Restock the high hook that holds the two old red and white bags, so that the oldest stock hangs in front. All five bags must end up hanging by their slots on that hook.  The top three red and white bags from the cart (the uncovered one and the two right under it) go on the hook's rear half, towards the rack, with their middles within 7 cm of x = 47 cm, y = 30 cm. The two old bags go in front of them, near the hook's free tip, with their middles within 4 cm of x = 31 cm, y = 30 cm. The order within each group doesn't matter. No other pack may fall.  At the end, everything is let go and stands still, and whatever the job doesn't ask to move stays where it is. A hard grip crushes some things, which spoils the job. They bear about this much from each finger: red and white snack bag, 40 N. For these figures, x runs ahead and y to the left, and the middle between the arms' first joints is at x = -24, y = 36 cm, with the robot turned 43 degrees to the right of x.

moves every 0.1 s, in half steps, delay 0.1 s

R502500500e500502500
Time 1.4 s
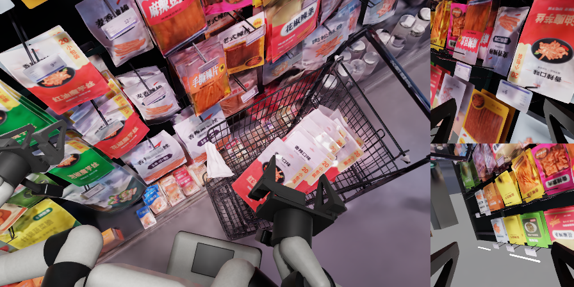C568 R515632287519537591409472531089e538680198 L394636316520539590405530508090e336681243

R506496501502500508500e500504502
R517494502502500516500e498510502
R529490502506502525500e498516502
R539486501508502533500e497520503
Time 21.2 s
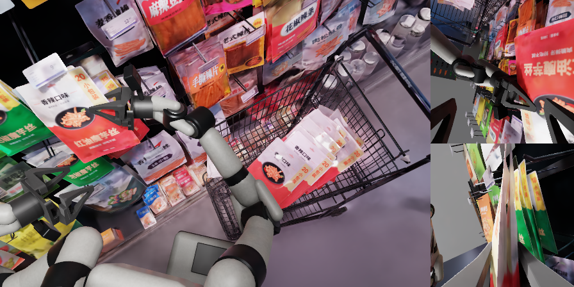C568 R402657335405471493483532593022e501699272 L401662294558551563420522555090e342697232

hold
hold
hold
R519506483500486510500
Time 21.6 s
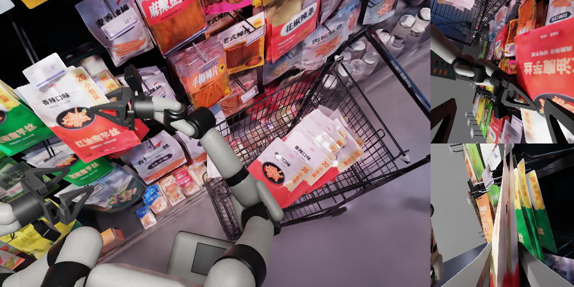C568 R402658335405471493484532593022e501699272 L401662294558551563420522555090e342697232

R538512469500472518500
R552534476496474517500
R557548491491482514500
R555552491491484512500
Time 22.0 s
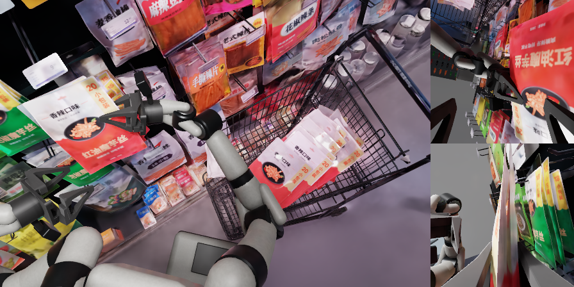C568 R409661329410462478466529589022e503701269 L401662294558551563420522555090e342697232

R555550489491482514500
R557548487491482514500
R555546487491484514500
R551548480491480516500
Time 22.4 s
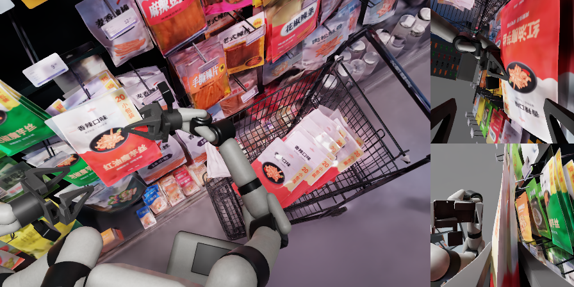C568 R420671326418452469452529583022e505705265 L401662294558551563420522555090e342697232

R547548471490478521500
R535540474491482516500
R521538464490478519500
R514536454489472523500
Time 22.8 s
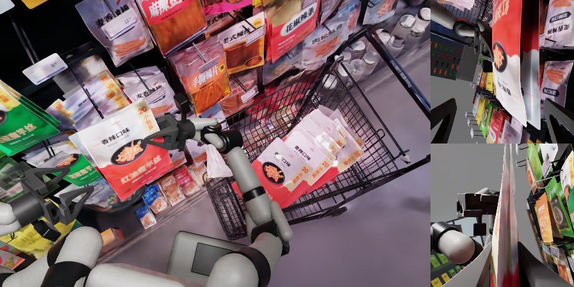C568 R428679322428442462440526575022e506708261 L401662294558551563420522555090e342697232

R483516455486472522500
R455492463488478517500
R445472465491482512500
R454464468492488508500
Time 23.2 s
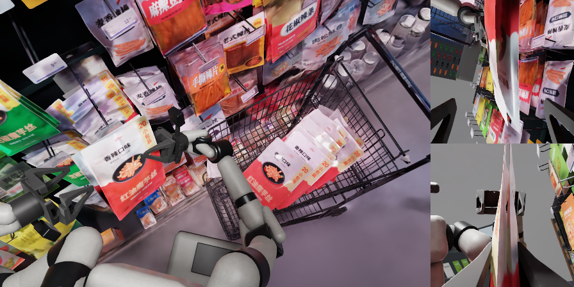C568 R426683314442431456426522563022e502712259 L401662294558551563420522555090e342697232

R473480482495494503500
R478486483494494501500
R475486479494494499500e500498500
R474480475496494501500e500498500
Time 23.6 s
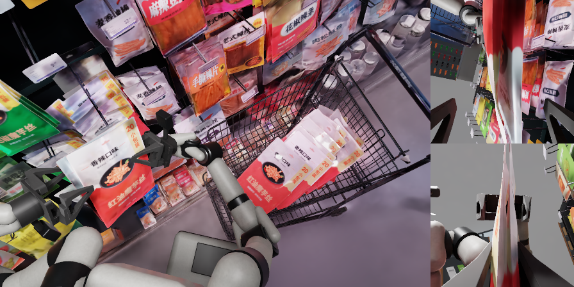C568 R419678309447428455422520559022e499713259 L401662294558551563420522555090e342697232

R486488485
R492492494
R488492491
R487490489496496501500
